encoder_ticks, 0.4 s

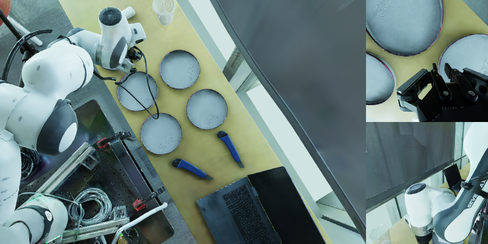R joints 34 58 5 -90 -7 147 5, 515 420 36, -3 -2 -100, -62 79 0, 26. Camera 500 -61 1185, 7 12 -99, 87 -49 0
2439,2712,2105,1025,1966,3722,2103,26

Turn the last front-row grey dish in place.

2446,2750,2099,1062,1962,3742,2108,26
